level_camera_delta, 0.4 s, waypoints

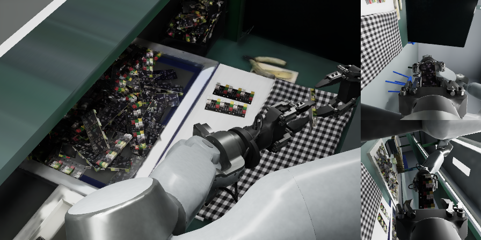R 275 676 611, -86 -11 -49, -1 -97 23, 71. L 252 670 576, 80 16 58, 5 -98 21, 38. Camera 889, 0 77 64, 100 0 0

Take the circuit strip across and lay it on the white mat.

R496500498499501499501 L500500500500500500462
